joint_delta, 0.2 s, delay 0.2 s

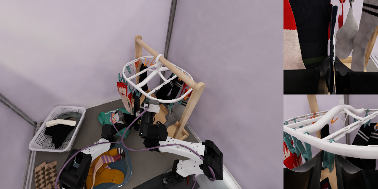R joints 43 70 50 73 62 -41, 323 -235 425, 81 -46 35, -44 -89 -14, 21. L joints -45 128 82 75 38 -22, 341 -187 253, 6 -92 37, -100 -4 7, 4. Camera -59 -41 916, 63 -26 -73, -38 -92 0

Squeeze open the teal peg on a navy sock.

R498465475487496508489 L563357370500501518496
